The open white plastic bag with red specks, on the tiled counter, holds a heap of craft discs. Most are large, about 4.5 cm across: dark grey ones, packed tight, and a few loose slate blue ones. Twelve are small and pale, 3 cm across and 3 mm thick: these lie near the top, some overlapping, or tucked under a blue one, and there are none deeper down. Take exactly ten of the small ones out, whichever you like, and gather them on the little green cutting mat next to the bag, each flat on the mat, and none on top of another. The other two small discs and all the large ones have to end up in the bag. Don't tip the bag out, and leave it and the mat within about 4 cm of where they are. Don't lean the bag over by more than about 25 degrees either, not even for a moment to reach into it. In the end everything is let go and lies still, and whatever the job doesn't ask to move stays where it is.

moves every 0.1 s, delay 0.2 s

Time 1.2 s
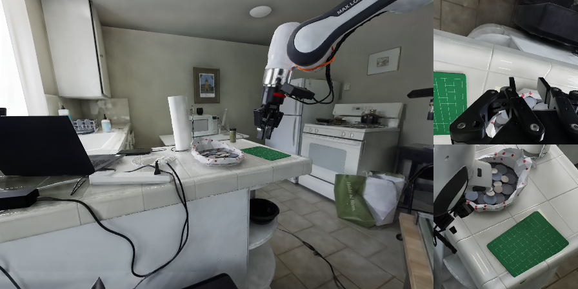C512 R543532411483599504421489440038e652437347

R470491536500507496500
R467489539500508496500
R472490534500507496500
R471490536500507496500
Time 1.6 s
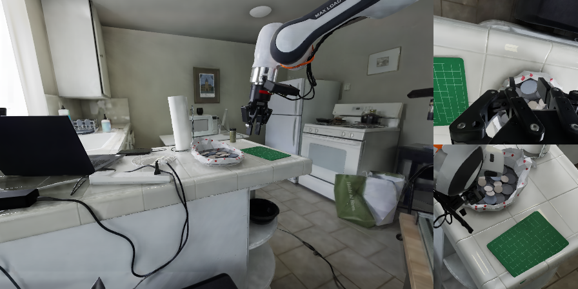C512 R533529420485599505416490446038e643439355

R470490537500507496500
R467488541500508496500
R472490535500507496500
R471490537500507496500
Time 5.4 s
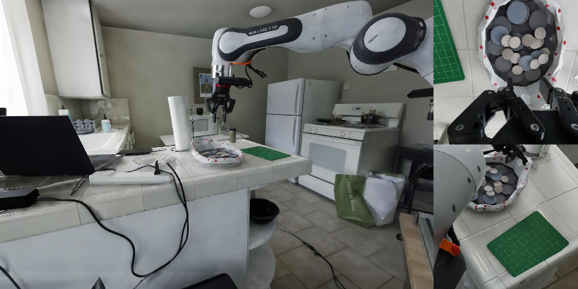C512 R506523450493600505410496456044e610469381

R497521489499471500500
R497520491499471500500
R498519492499471501500
R498518492499471501500
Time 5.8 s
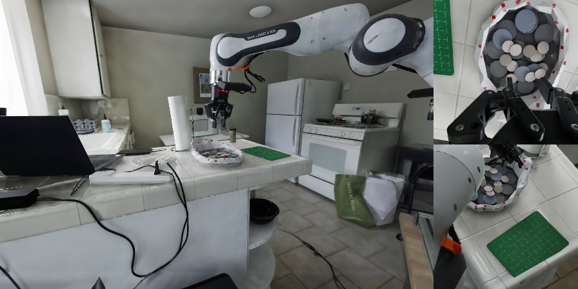C512 R505529447495600502425498433044e609470381

R498517492499471501500
R499517492499471500500
R498517492500471500500
R498518492500471501500
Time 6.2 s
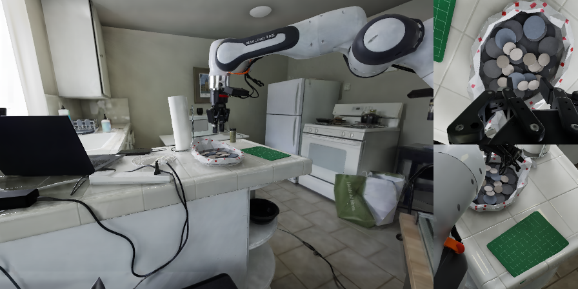C512 R505533444497600500446498416044e609470381

R497518492499470501500
R498518492499470501500
R498518492500470501500
R498518493500471501500
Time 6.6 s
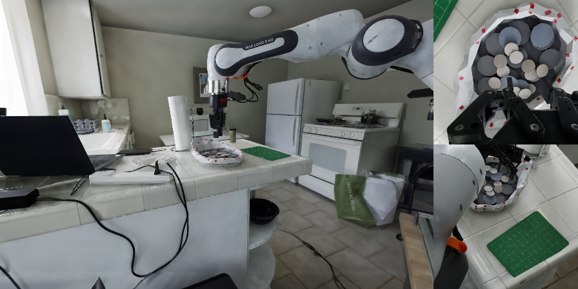C512 R504538443499600499472499404044e609471382

R498519492500471501500
R498520492500471501500
R498521492500471501500
R498521493500473501500
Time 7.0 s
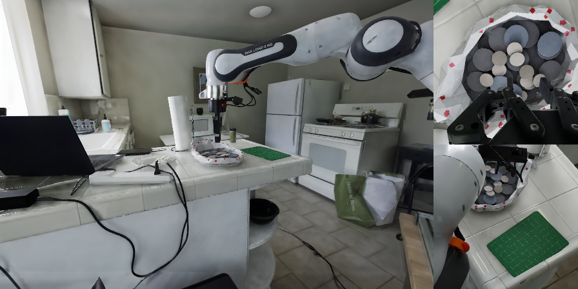C512 R504543441500600500500500400044e609472382

R499520493500476501500
R499517494500479501500
R499513495499484502500
R499511495499488502500
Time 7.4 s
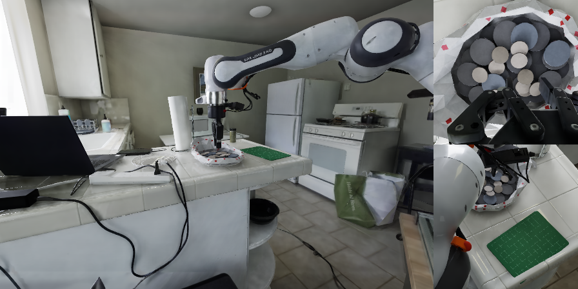C512 R504548440502600501523500403044e608472383

R499510496499491502500
R499511496499493502500
R499512496499493503500
R499511496499494503500
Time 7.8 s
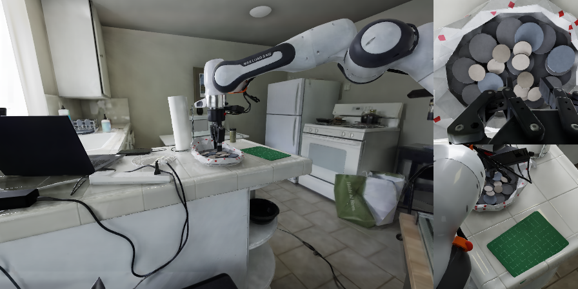C512 R504551440503600501530500405044e608473383

R500508497499495503500
R500504496499496502500
R500502496499497502500
R499501496499497502500
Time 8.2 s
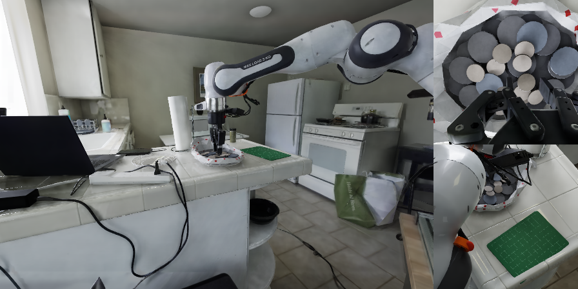C512 R504553440502600500533500405044e608473383

R499502496499497502500
R500501497500497502500
R501501498
R502500498
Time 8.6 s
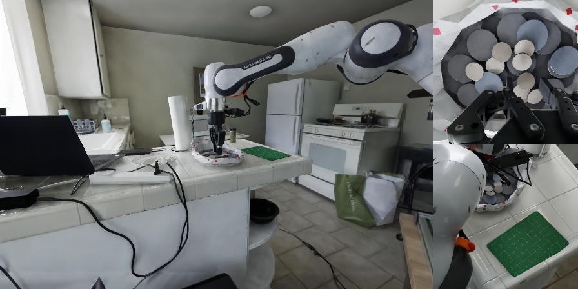C512 R503554439501600500534500406044e609473384

R503498498
R503496499
R503496499
R502497500
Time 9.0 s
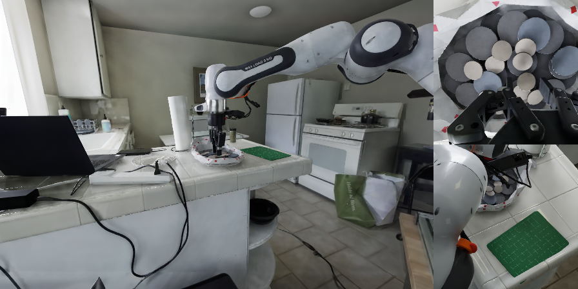C512 R503554439500600500536500407044e609472384

hold
hold
R500502501
hold
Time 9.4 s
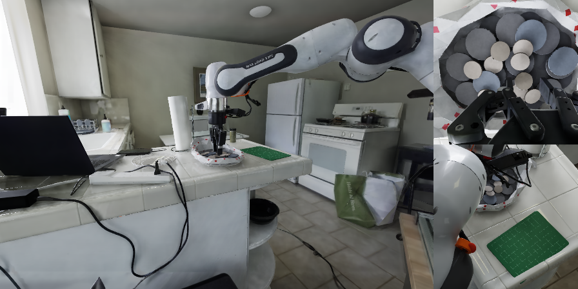C512 R504553439500600500536500407044e610471384

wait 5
R499505502
R499509502
R498516502
R497521502
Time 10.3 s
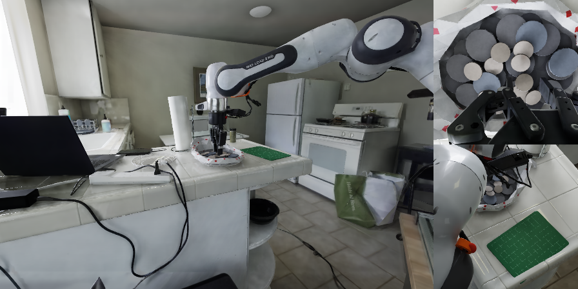C512 R504554439500600500536500407044e610471384

R496520501
R496516501
R496511501500500500488
R497506501500500500488
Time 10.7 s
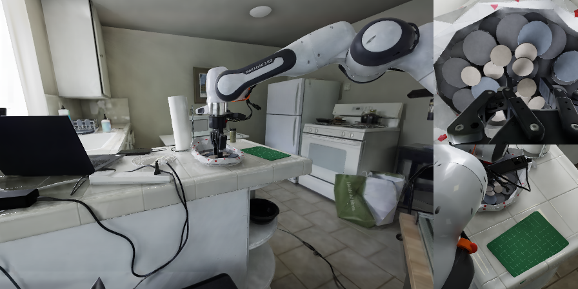C512 R504559439500600500536500407044e610472384

R497506500500500500475
R499508498499500499486
R499508498499500499487
R499507498499500499490
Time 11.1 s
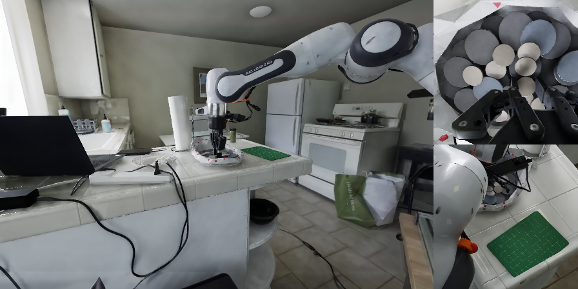C512 R503558440499600501536501407029e610472384

R500500497499500499490
R502493496499500499490
R502486496
R502479496
R502470496
R501463496
R500467496
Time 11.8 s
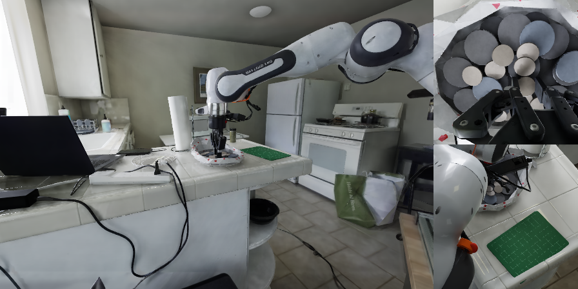C512 R504557440500600501535501407029e610472384

R500475495
R499484494
R499490494
R499491493
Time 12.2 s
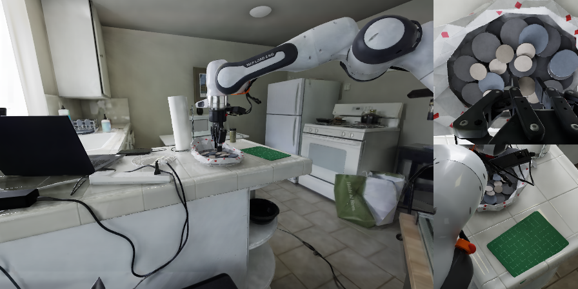C512 R504551441500600502535502406029e610471384

R499491494
R499491494
R499493496
R499496497
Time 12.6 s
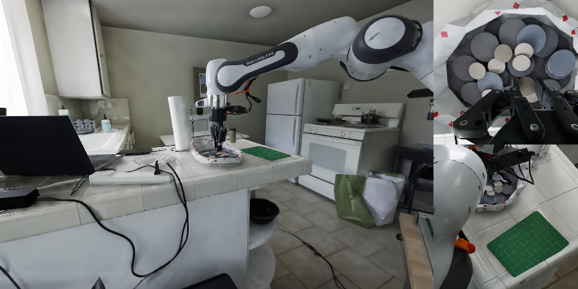C512 R504549440501600501535501407029e610471383

R500499498
hold
hold
hold
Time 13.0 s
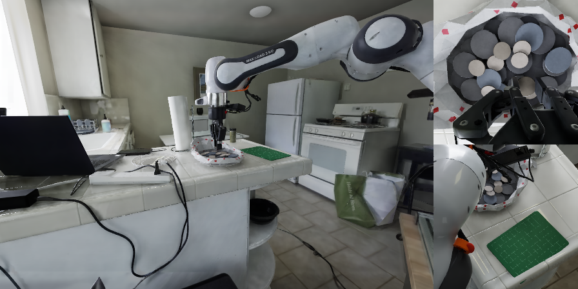C512 R504548439501600501536500407029e610471383

hold
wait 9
R511500505500497500490
R522499511500494500490
R534498518500490500490
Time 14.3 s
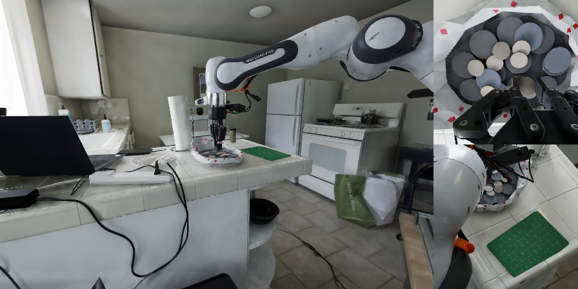C512 R504549439501600500536500407029e611470383

R541497522500486501490
R543497521500485502490
R543497519500483502490
R543498516501481502490
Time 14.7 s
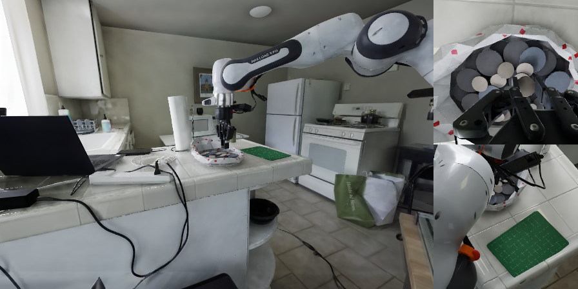C512 R515549446502600499547499412029e616466385

R536498512501482502490
R536500512501482502490
R536500513501481502490
R531500512501483502490
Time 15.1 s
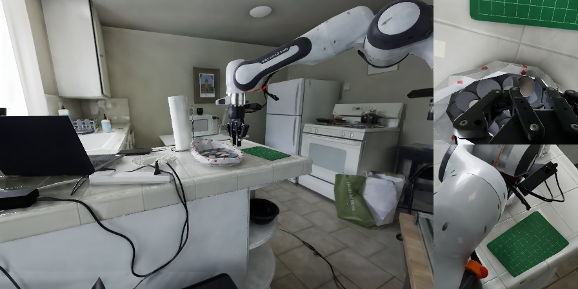C512 R528549453502600499563498422029e624460385

R533502514501483502490
R534503515501482502490
R531503514501483502490
R530507514501484502490
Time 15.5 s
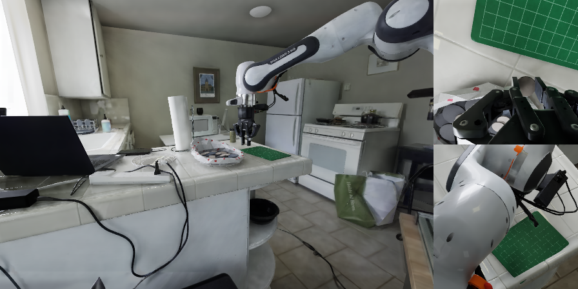C512 R539550459502600499576498435029e630457385

R525509512501486502490
R520510509501489502490
R512513505501491502490
R506513502501494502490
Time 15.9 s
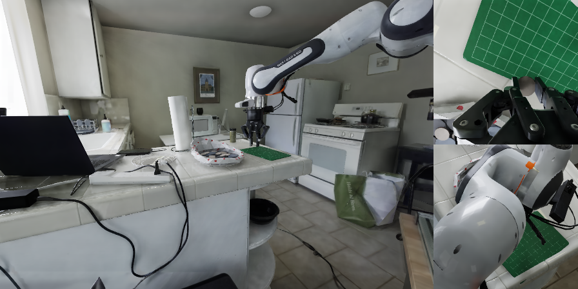C512 R550554464502600499585498447029e634455386

R501512501501495502490
R498509500502496502490
R496508501502497502490
R495507501502498502490
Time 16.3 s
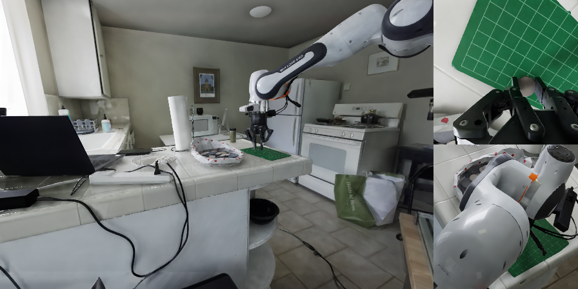C512 R553558464502600498587498451029e635455387

R495506502
R494505503
R494503503
R494502504502499501514
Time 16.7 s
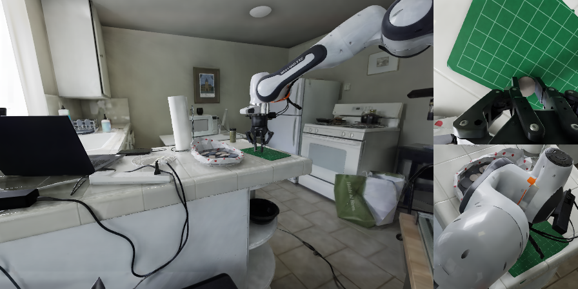C512 R553560464501600498587498452029e636455387

R494502504502499501513
R494499504502499501513
R494497504
R494497504
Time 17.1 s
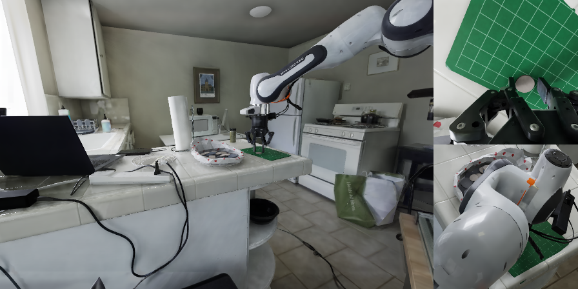C512 R553560464501600498587498452042e636455387

R494497504
R494497504
R494497504
R494497504
R495497504
R498498504
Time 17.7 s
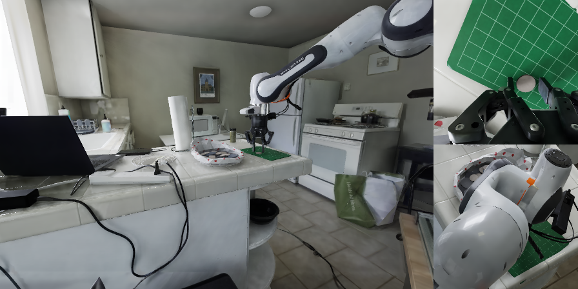C512 R552559464500600499588499452042e636455387

R500499504
R501500504
R501501503
R500502501
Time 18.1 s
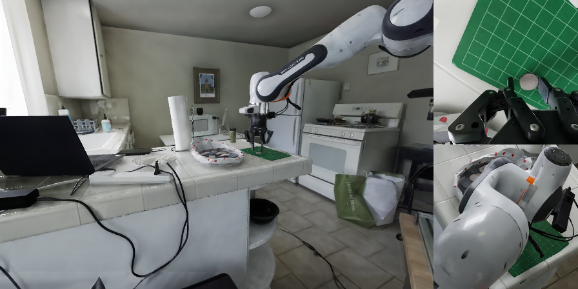C512 R552559464500600500588500452042e636455387

R499502500
R499502500
R499502500
R499502500
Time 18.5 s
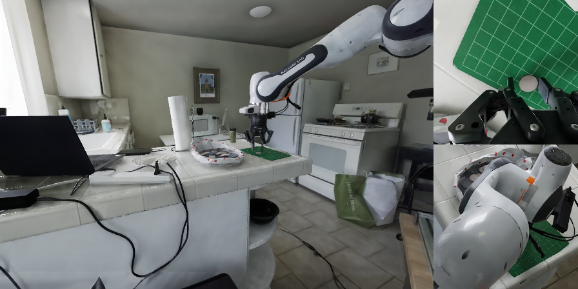C512 R552559465500600500588500453042e636455387

R499502500
R499502500
hold
hold
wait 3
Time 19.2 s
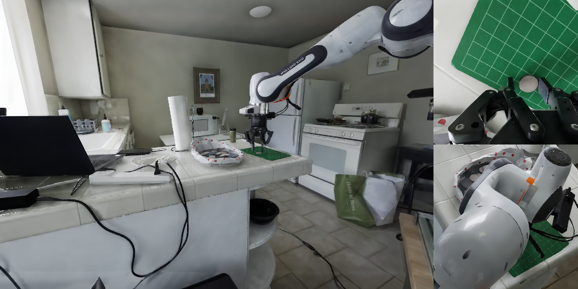C512 R552559465500600500588500453042e636455387

hold
R497488498500499500500
R494477496
R483473489500494500500
R475472481499491499500
R469474475499487499500
R465481472499484498500
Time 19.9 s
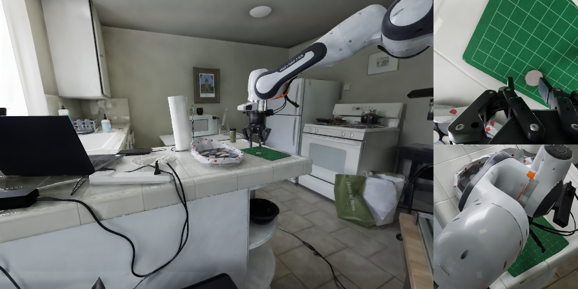C512 R547554464499600501589501455042e635455386

R463488471499482498500
R462493472499482498500
R472498481499486499500
R471500482499485499500
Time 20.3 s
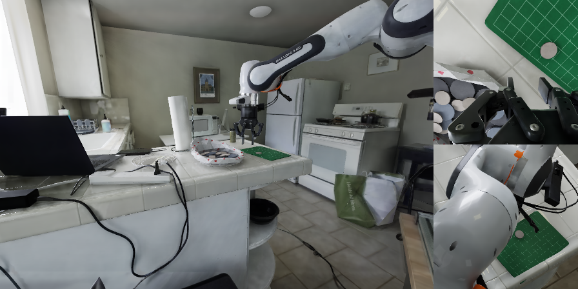C512 R536548455499600501595501468042e632456385

R470501482499483499500
R466500478499481498500
R461499475499480498500
R458499473499480498500
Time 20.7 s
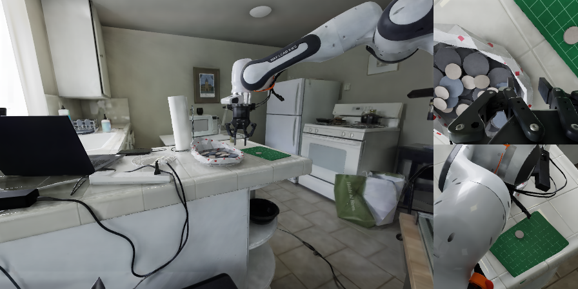C512 R526548450499600501598502481042e627458385

R457500473499479498500
R457501474499480499500
R458502475499481499500
R461503477499483499500
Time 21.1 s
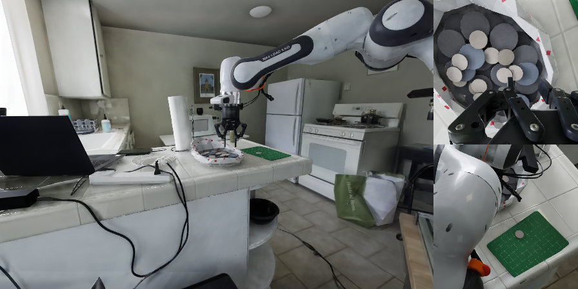C512 R514548441499600501600501499042e621463386

R470502482499486498500
R475505485499488498500
R479507487499490499500
R482508489499491499500
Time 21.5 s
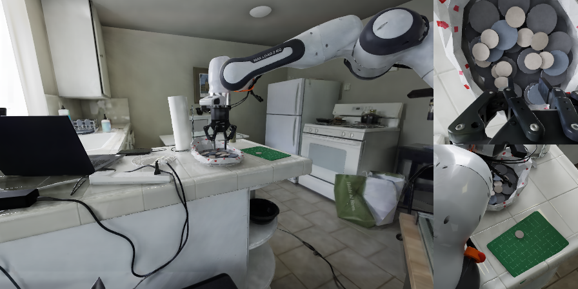C512 R504549436499600501599501512042e614469386

R485508489499492499500
R487506490499492498500
R491503491499493498500
R494503492499494499500
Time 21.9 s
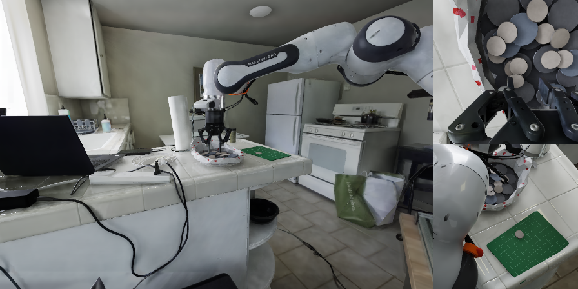C512 R499552433499600501599501516042e611473386

R496504494499495499500
R497506494500495499500
R497507494500495499500
R497506494500495499500
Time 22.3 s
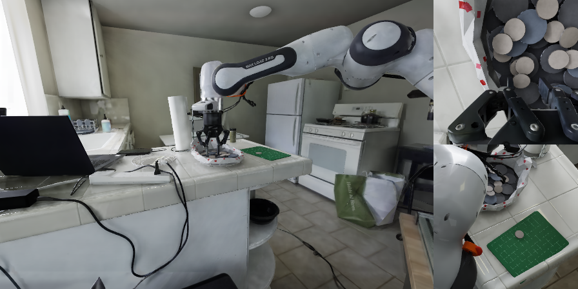C512 R498554433500600500598500518042e609475386

R496504495500496500500
R496501495500496500500
R496499496500496500500
R496499496500496500500
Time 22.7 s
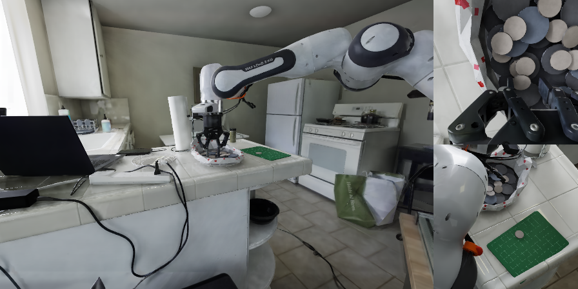C512 R499556432500600500598500518042e609475386

R496499496500496500500
R496499496500497500500
R497500497
hold
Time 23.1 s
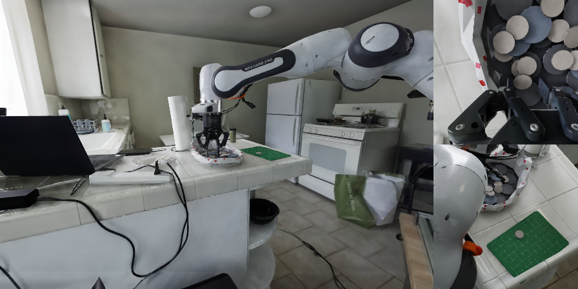C512 R498555432500600500598500521042e608475386

hold
R502500501
R502500500
R502499499
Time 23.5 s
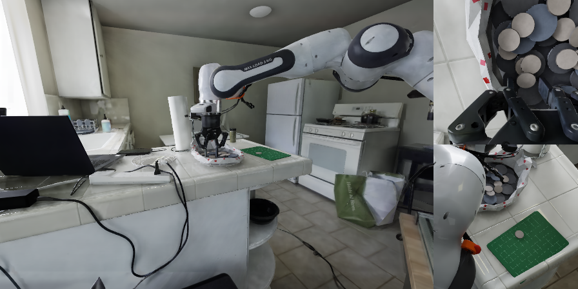C512 R497556432500600500598500522042e608476386

R501499498
R501499498
R501499498
R501499498
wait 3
R500506499
R498513500
R498514500
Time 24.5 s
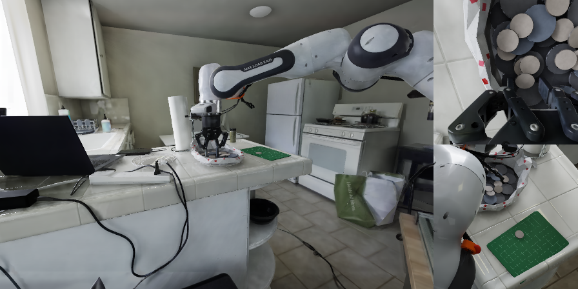C512 R497556432500600500598500522042e608476386

R498515499
R497511500500500501491
R496508500500500502491
R496506500501500502478
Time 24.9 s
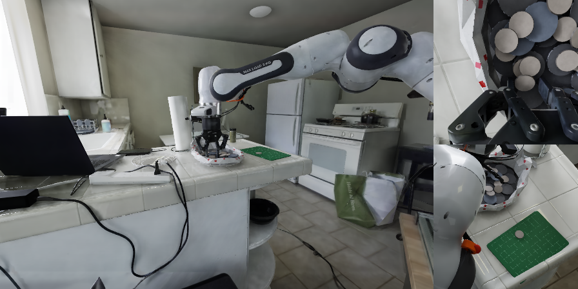C512 R498558431502600499598498522041e607477386

R497507500500500502486
R497507500500500502487
R497506500500500501490
R498499499500500501490
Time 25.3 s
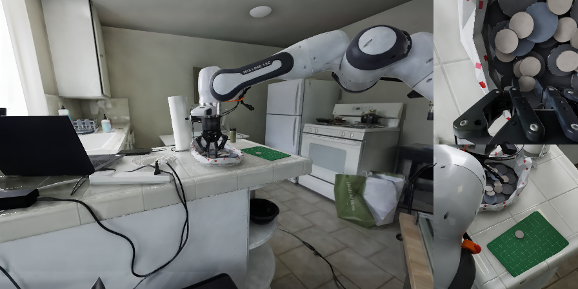C512 R498558432501600500598499522029e607477386

R500493498500500501490
R501486498
R501479498
R502470498
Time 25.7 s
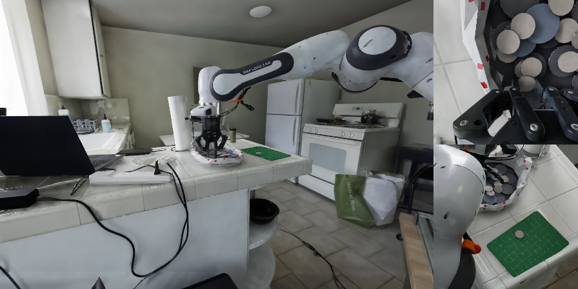C512 R497558432501600500598499522029e607477386

R502462498
R503467497
R504474496
R505483495
